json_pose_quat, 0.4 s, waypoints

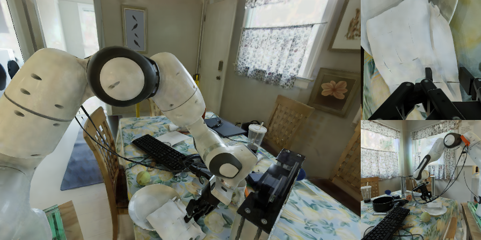R 457 -120 26, -46 25 -85, 85 -15 -50, 43. Camera 97 -418 635, 61 68 -40, 76 -65 6
{"arm": {"position": [0.457, -0.120, 0.026], "rotation": [0.250, -0.751, -0.602, 0.107], "gripper": 0.043}}

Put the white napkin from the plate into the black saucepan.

{"arm": {"position": [0.452, -0.115, 0.027], "rotation": [0.253, -0.745, -0.608, 0.105], "gripper": 0.000}}
